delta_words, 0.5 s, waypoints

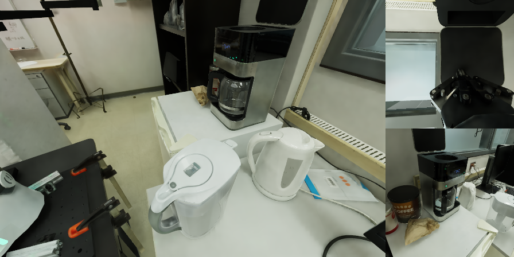R 305 -97 636, 80 48 36, -41 -1 91, 0. Camera 414, -1 61 79, 100 2 0

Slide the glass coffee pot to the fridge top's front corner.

R right 4 up 3 tipright 1
